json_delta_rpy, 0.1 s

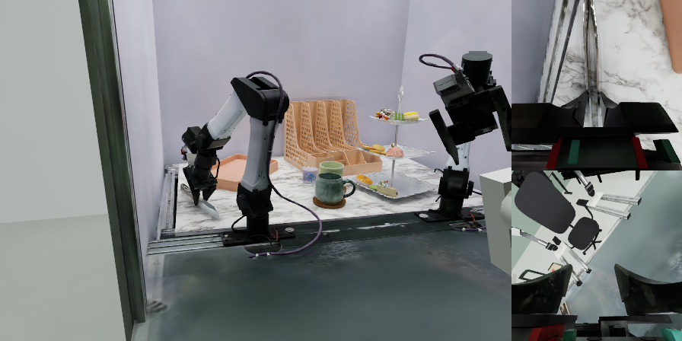R -282 -91 297, -76 56 -34, 65 61 -45, 88. L 249 449 23, 49 19 -85, 38 -92 1, 27. Camera -875 492 478, 93 -19 -30, -20 -98 0

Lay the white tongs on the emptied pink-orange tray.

{"left": {"position": {"x": 5.7, "y": 3.0, "z": 17.3}, "rotation": {"roll": 1.0, "pitch": -1.9, "yaw": -0.2}, "grip": 0.00}}
